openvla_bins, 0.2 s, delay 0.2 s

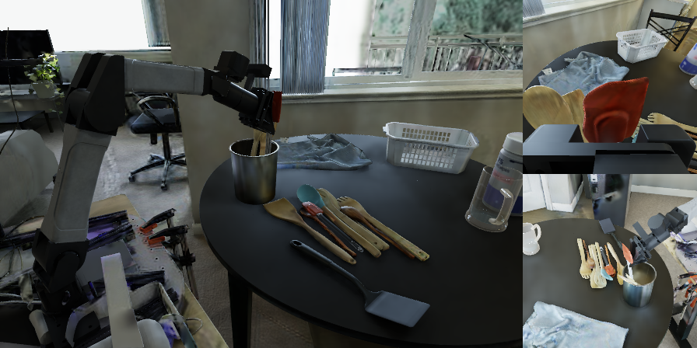R 20 -122 879, 69 20 69, 65 25 -72, 20. Camera 498, -1 -89 -45

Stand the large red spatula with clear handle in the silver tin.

128 137 132 126 127 127 0
